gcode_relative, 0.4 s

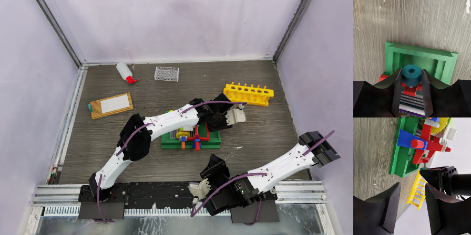R 97 -149 123, 75 43 -51, 44 26 86, 40. L 277 -184 93, 25 -49 -84, -97 -10 -23, 30. Camera -171 -29 950, 50 2 -87, -1 -100 -3

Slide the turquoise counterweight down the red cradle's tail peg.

T1 G91 G1 X0.0 Y0.0 Z0.0 A0.0 B0.0 C0.0 S40.5
T2 G91 G1 X0.8 Y0.5 Z0.1 A0.0 B0.0 C0.0 S15.6
